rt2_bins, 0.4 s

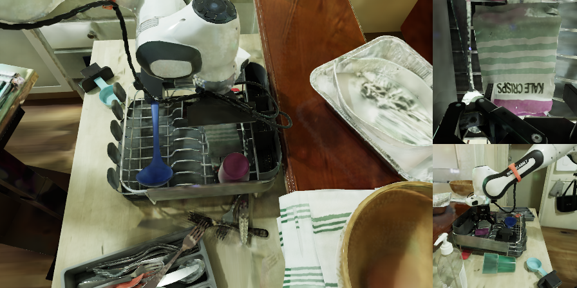R 716 175 87, -2 0 -100, -95 -31 2, 84. Camera 816 -223 752, -10 45 -89, 97 22 0

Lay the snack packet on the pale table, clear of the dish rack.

0 128 128 128 128 128 128 2
